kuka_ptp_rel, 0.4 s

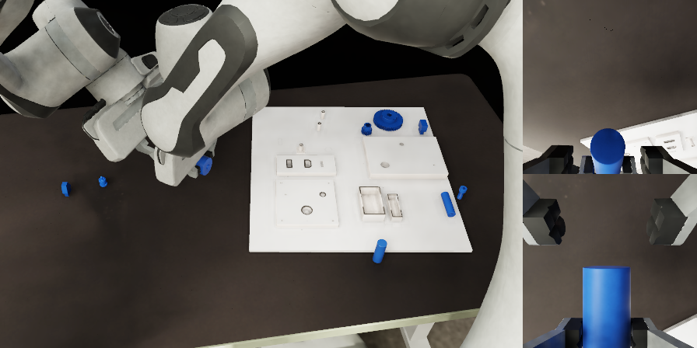R joints 16 29 14 -119 -12 148 26, 502 49 97, 0 1 -100, 84 -54 0, 32. L joints 4 32 -11 -111 -33 118 4, 540 107 114, -34 -53 -78, 84 -54 0, 49. Camera -107 5 716, 68 -7 -73, -10 -99 0

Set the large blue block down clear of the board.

R: PTP_REL {A1 -0.09, A2 0.04, A3 0.04, A4 -0.09, A5 -0.12, A6 0.13, A7 0.06}
R: GRIP(21.7)
L: PTP_REL {A1 0.22, A2 -0.03, A3 -0.21, A4 -0.06, A5 0.23, A6 0.10, A7 -0.09}
L: GRIP(48.7)
